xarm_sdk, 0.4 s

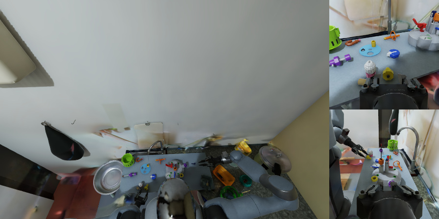R 361 -277 222, 5 86 -50, 100 -6 0, 20. L 225 196 61, 78 -32 -54, -37 -93 0, 47. Camera -41 38 1313, 70 -3 -72, -5 -100 -1
right.set_servo_cartesian([360.7, -276.7, 221.9, 179.8, -60.0, 86.6])
right.set_gripper_position(161)
left.set_servo_cartesian([225.3, 196.3, 61.0, 179.6, -57.0, -21.6])
left.set_gripper_position(390)

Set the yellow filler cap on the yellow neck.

right.set_servo_cartesian([360.7, -276.9, 221.9, 179.8, -60.0, 86.7])
right.set_gripper_position(164)
left.set_servo_cartesian([233.3, 195.0, 55.0, 179.9, -57.0, -21.7])
left.set_gripper_position(398)
